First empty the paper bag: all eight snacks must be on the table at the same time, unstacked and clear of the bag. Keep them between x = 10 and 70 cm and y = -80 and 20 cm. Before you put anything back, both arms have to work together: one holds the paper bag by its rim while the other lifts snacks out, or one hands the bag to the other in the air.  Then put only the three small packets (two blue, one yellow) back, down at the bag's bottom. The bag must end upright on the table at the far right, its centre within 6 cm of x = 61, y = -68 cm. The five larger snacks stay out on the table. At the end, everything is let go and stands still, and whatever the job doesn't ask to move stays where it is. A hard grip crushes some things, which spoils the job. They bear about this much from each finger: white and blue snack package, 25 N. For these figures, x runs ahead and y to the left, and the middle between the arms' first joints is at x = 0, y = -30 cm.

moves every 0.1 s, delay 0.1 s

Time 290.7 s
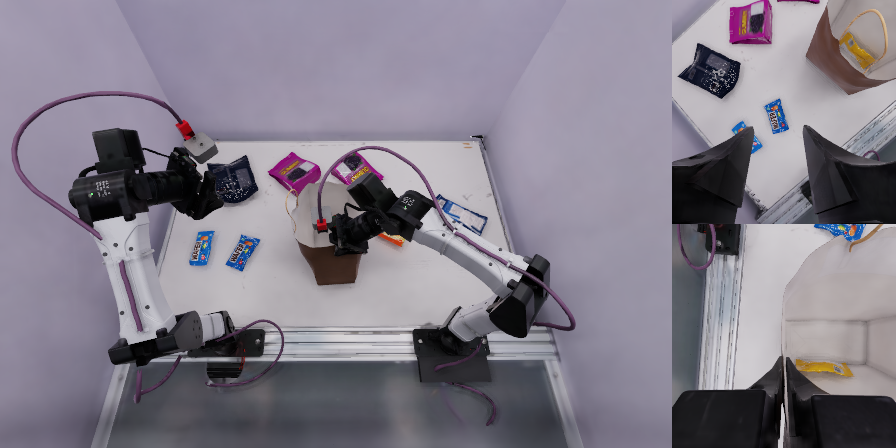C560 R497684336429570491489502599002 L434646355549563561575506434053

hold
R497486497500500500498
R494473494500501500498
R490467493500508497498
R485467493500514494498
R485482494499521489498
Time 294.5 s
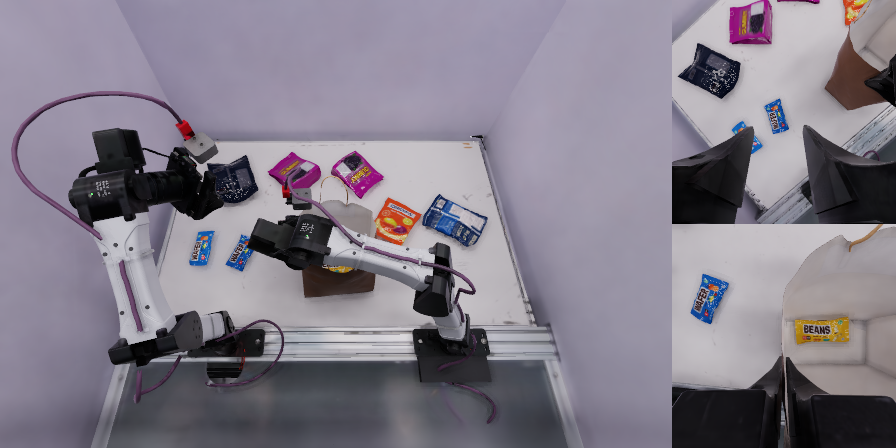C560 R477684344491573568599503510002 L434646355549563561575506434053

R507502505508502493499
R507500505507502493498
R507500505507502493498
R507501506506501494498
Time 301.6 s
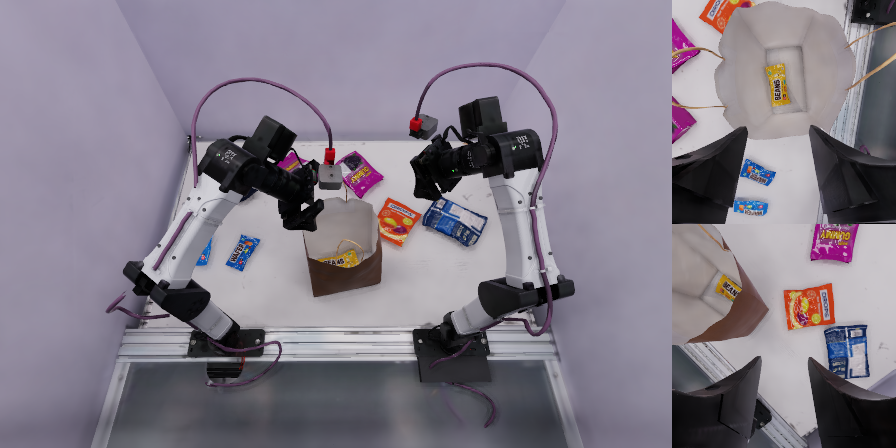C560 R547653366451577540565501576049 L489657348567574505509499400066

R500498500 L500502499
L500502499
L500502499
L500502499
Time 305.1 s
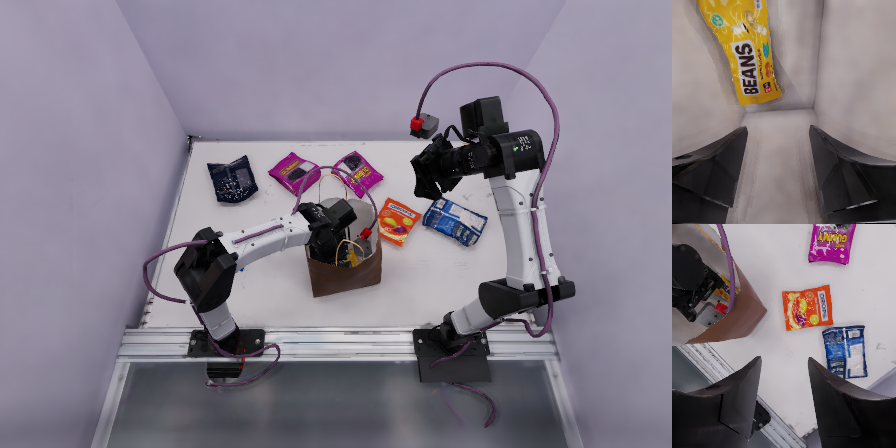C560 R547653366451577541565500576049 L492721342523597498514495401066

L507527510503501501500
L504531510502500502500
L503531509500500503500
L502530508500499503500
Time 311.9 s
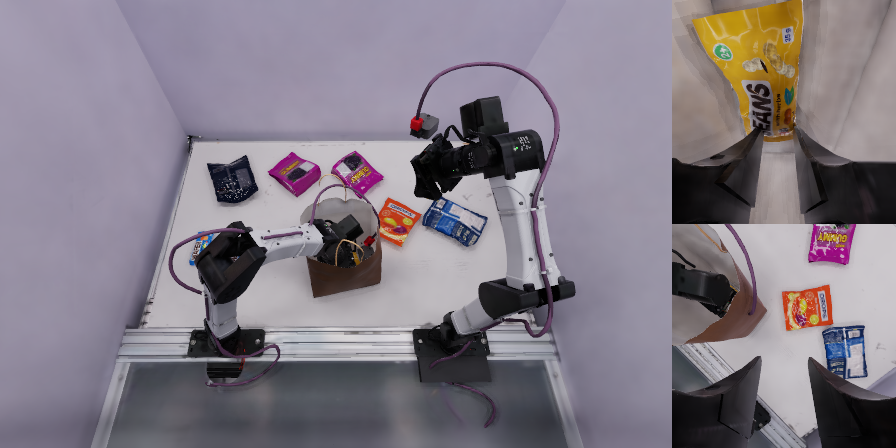C560 R547653366451577541565500576049 L496737346520598507521503402031

L496507495498501502490
L496507495498501502490
L497507495498500502490
L497507496498501502490
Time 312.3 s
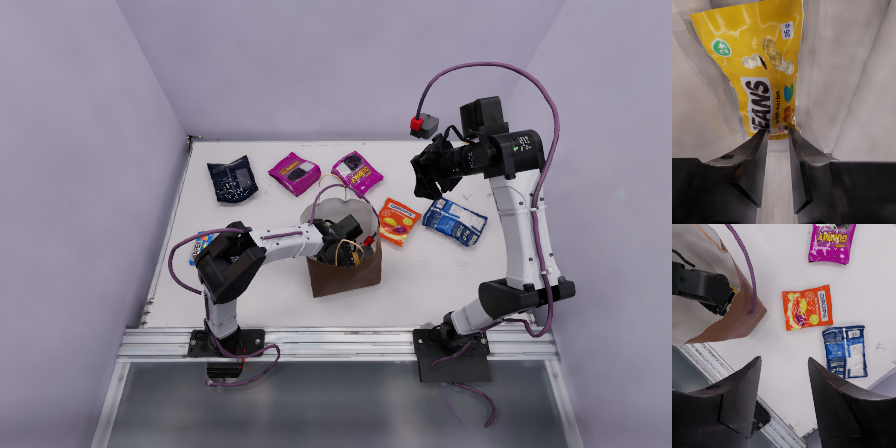C560 R547653366451577541565500576049 L495737345520598507521503402022

L498507496498501501490
L498507496498501501491
L499507496498501501493
L500507497499501501494
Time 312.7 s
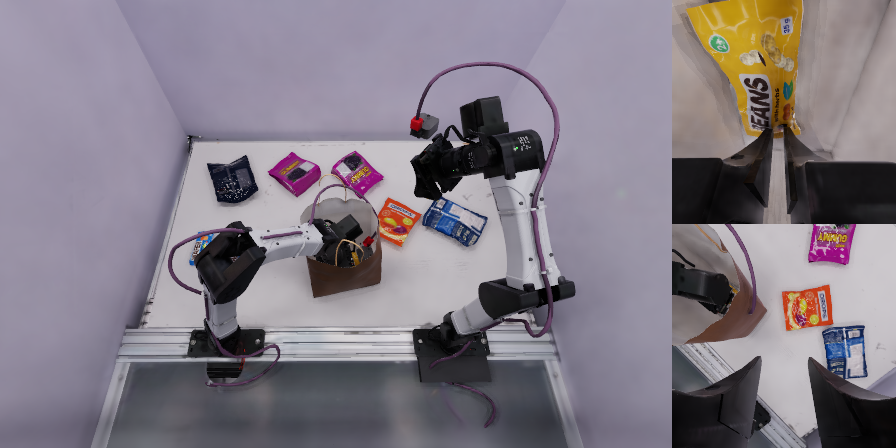C560 R547653366451577541565500576049 L495737345519598506521502402011

L500507497499501500495
L501507497499501500495
L501507498
L502507499
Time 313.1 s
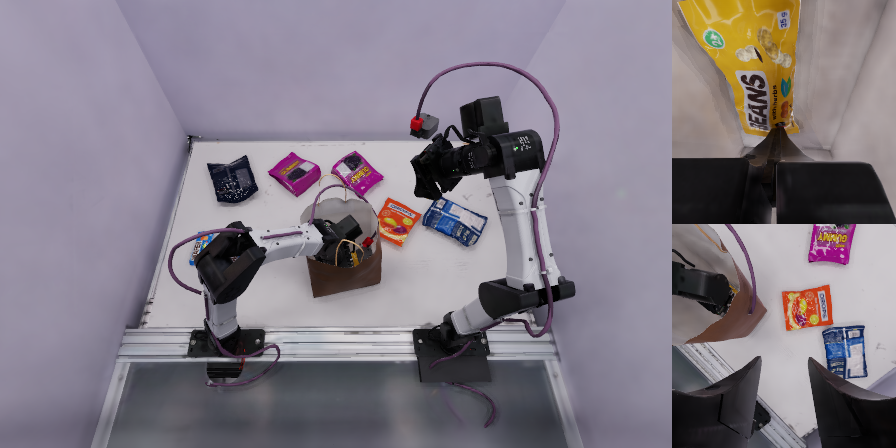C560 R547653366451577541565500576049 L494737344518598505521501402000

L502506499
L502506499
L502507499
L502507499
L502506499
L502506499
L502506499
L502506499
L502507499
L502506499
L502506499
L502506499
L502506499
L502506499
L502506499
L502497500500502500527
L501487501501502500527
L502488501501502499540
L504488507504502499540
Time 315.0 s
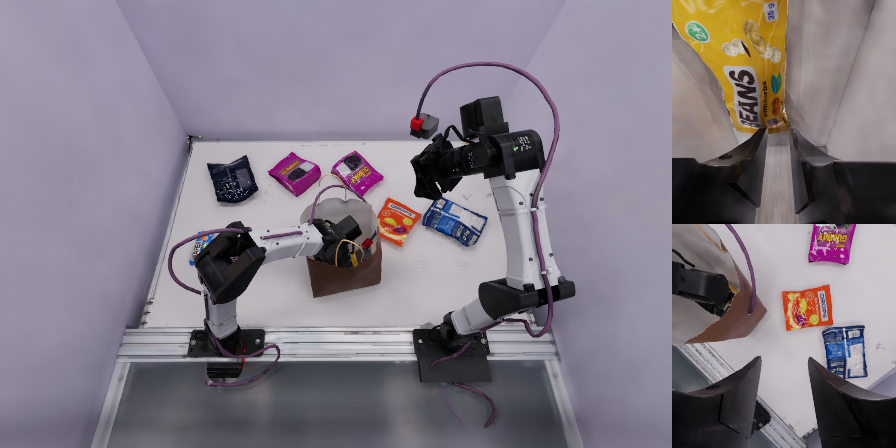C560 R547653366451577541565500576049 L493737342517598502521498402027

L505488509505502499539
L506488512506501498522
L507488513507501498506
L507488513507502498500
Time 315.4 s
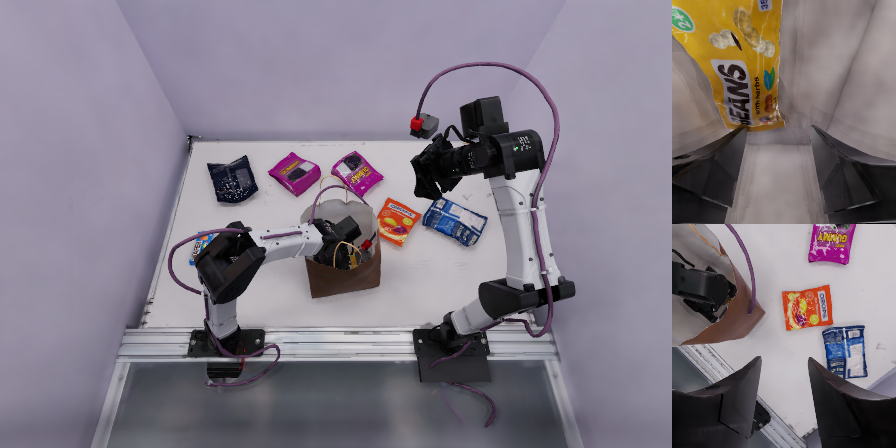C560 R547653366451577541565500576049 L493737341517599500521496402068

L507488513507501498500
L507489512506501498500
L506488515509501498500
L504489517511501498500
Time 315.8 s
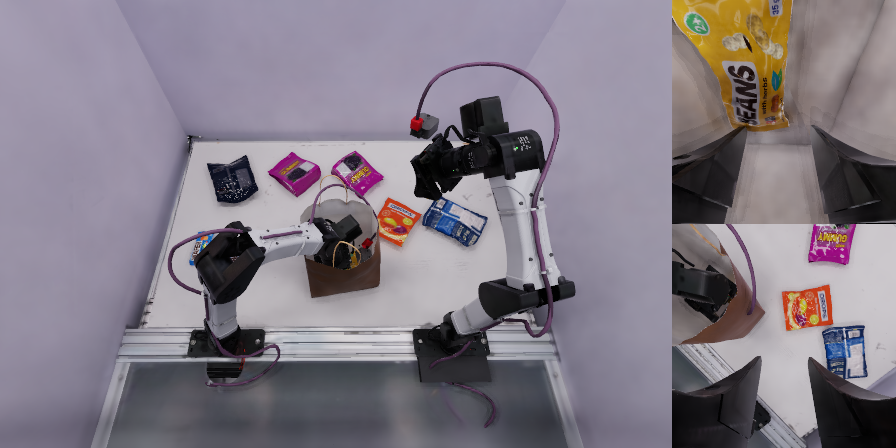C560 R547653366451577541565500576049 L493736343516599503520499402068

L502491513510501498500
L501492509507501498500
L501497504504500498500
L499503501
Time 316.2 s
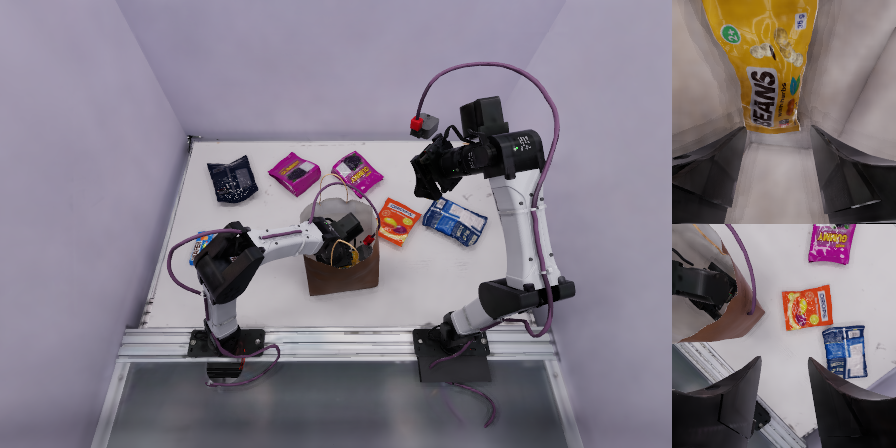C560 R547653366451577541565500576049 L494735347517598510519507402068

L499504499
L498508497499500499500
L496510495
L495513494497501500500
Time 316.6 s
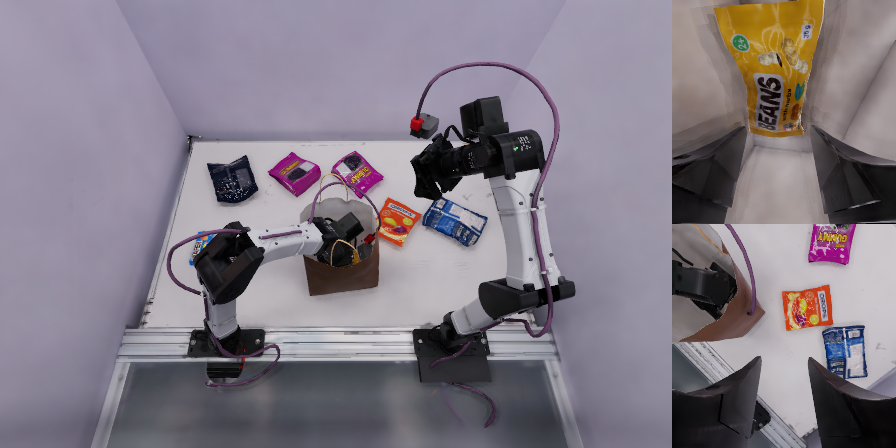C560 R547653366451577541565500576049 L495735348518598512519508402068

L495513493497501501500
L495514491493502500500
L496516488490502500500
L496518487488502500500
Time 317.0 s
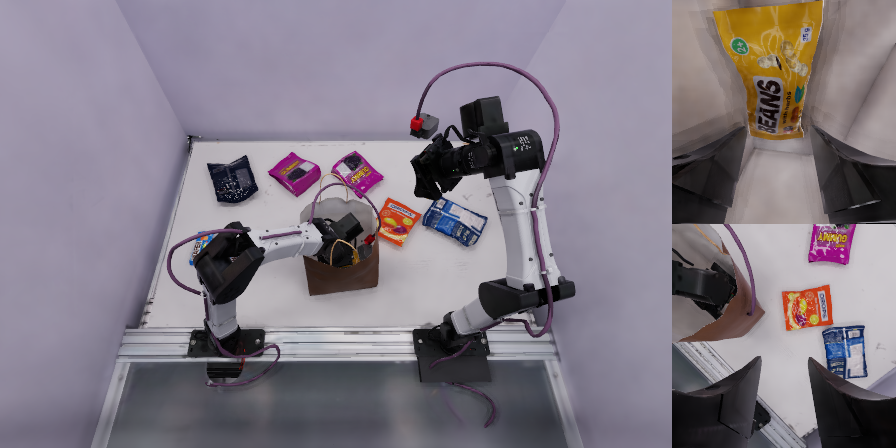C560 R547653366451577541565500576049 L495736348519597512518508402068

L496516488489502500500
L496511490492501500500
L496510491493501500500
L496510491493500501500
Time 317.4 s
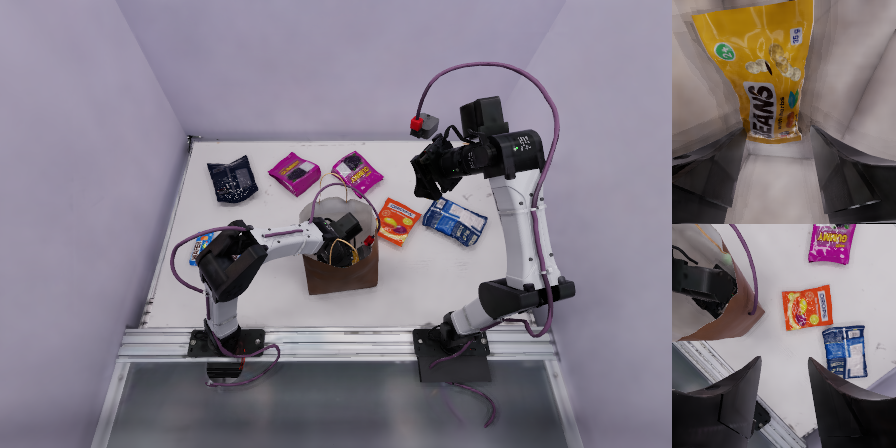C560 R547653366451577541565500576049 L495738347520598507517504401068

L496510491494500501500
L495509492494500501500
L495509492495500502500
L495509493496500502500
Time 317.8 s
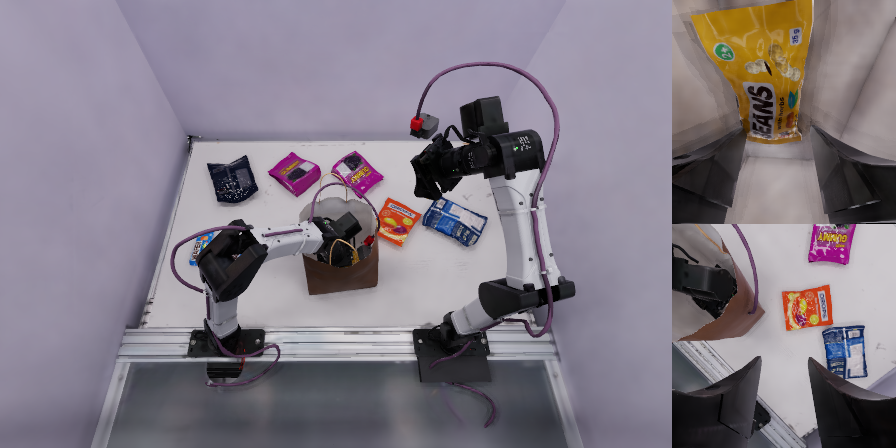C560 R547653366451577541565500576049 L496738347522597505516501401068

L494508494497499503500
L494508494497499503500
L494508494497499503500
L494508494497499503500
L494508494497499503500
L494508494497499503500
L494508494497499503500
L494508494497499503500
L494508494497499503500
L496505497498500502500
L499502499499500501500
L499503499
L499502499
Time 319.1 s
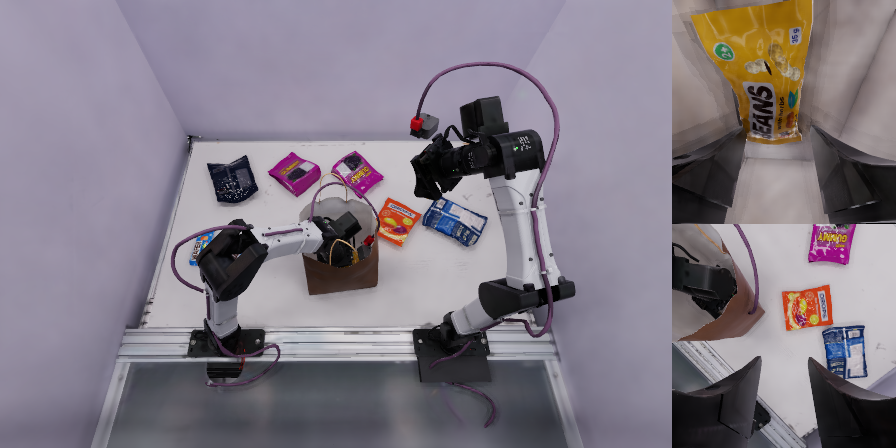C560 R547653366451577541565500576049 L496738347522597504516500401068

L498502499500500501495
L498502500500500502495
L498502500500500502490
L498502500500500502490
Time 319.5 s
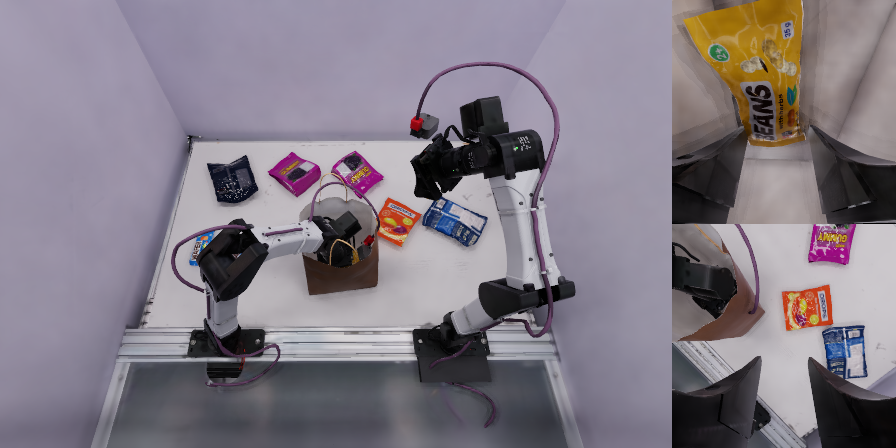C560 R547653366451577541565500576049 L496738347523597503516499401064

L498502500501500502490
L498502500501500501490
L498502500501499501490
L498502500501499501490
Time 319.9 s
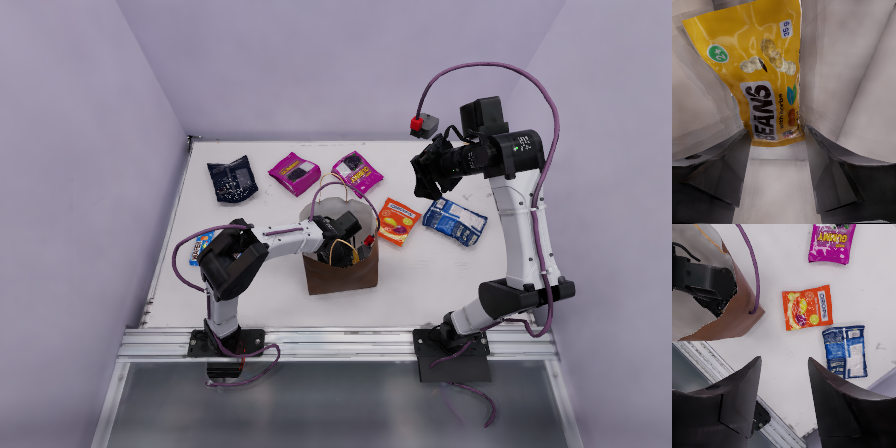C560 R547653366451577541565500576049 L496738347522597502516499401056

L498502500501499501490
L498502500501499501495
L498502500501499501495
L498502500501499501495
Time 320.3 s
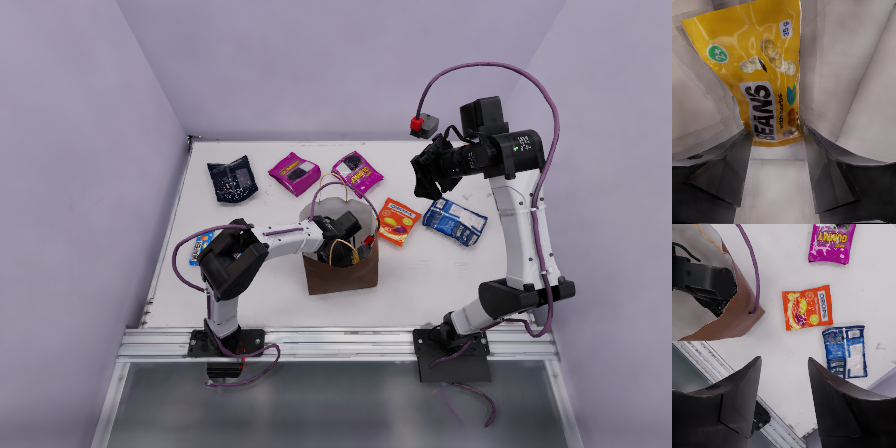C560 R547653366451577541565500576049 L496738347522597502516499401055

L498502500500499501505
L498502500
L498502500
L498502500
L498502499
L499502499
L499502499
L499502499
L498502500
L498502500
L498502499
L499502499
L492496495499502502500
L485490492498504503500
L480482489497506504500
L475474486496508504500
L478460488496508503500
L485447491498507501500
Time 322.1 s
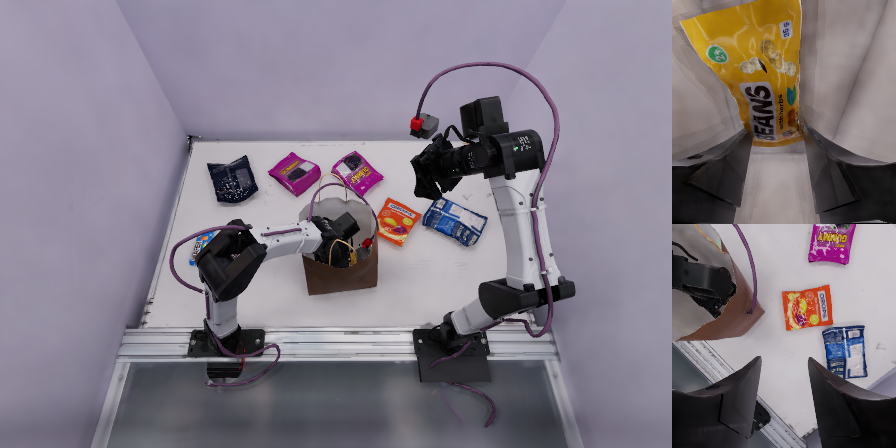C560 R547653366451577541565500576049 L492738344518598499513497401055

L497429499500506495500
L508415506503505489500
L511426508503504488500
L509426505503503487500
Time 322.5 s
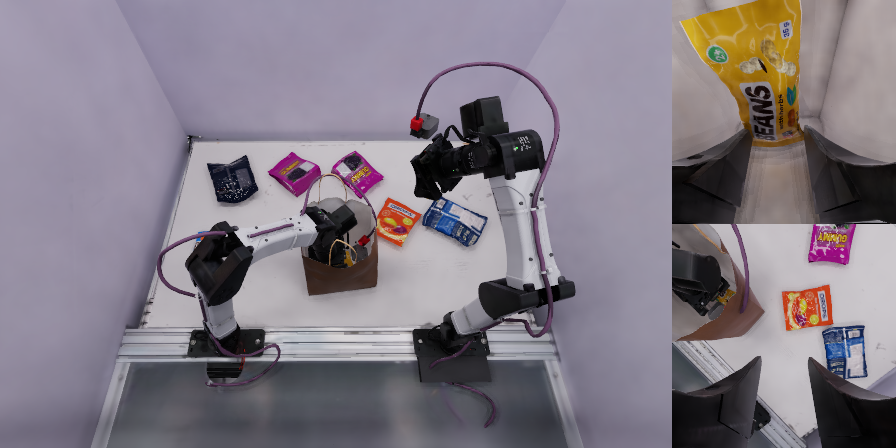C560 R547653366451577541565500576049 L489726344515599497511496401055

L507426501501503488500
L507417500501502487500
L508428500502502487500
L505425498503502486500
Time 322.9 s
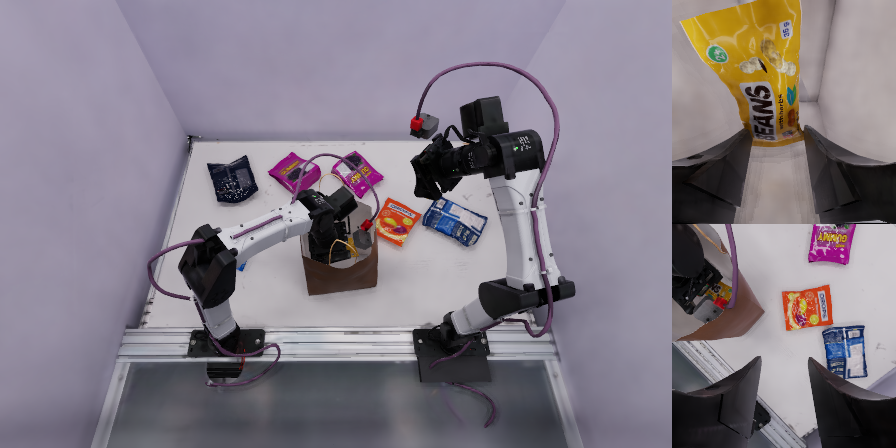C560 R547653366451577541565500576049 L491711347521598499511496401055

L500424494502501485500
L500414495503499482500
L500427496503499483500
L496425492504497479500
